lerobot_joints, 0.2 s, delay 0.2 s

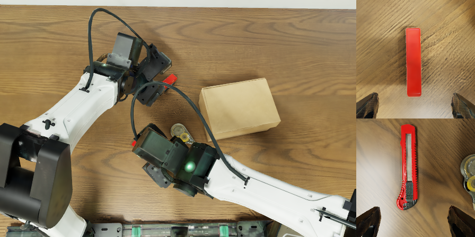R joints 60 90 61 -40 5 14, 188 45 113, 26 25 -93, 71 -70 0, 61. L joints -18 106 71 -28 15 24, 404 75 99, 35 -37 -86, -72 -69 1, 65. Camera 67 30 786, 33 -4 -94, -1 -100 3
{"right_j1.pos": 59.8, "right_j2.pos": 90.0, "right_j3.pos": 60.8, "right_j4.pos": -39.9, "right_j5.pos": 5.5, "right_j6.pos": 13.5, "right_grip.pos": 66, "left_j1.pos": -18.2, "left_j2.pos": 105.7, "left_j3.pos": 71.2, "left_j4.pos": -27.6, "left_j5.pos": 14.5, "left_j6.pos": 24.0, "left_grip.pos": 71}

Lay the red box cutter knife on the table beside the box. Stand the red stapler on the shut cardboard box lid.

{"right_j1.pos": 59.8, "right_j2.pos": 96.4, "right_j3.pos": 60.5, "right_j4.pos": -33.3, "right_j5.pos": 5.6, "right_j6.pos": 13.4, "right_grip.pos": 67, "left_j1.pos": -19.8, "left_j2.pos": 111.4, "left_j3.pos": 74.8, "left_j4.pos": -24.5, "left_j5.pos": 13.3, "left_j6.pos": 21.6, "left_grip.pos": 72}
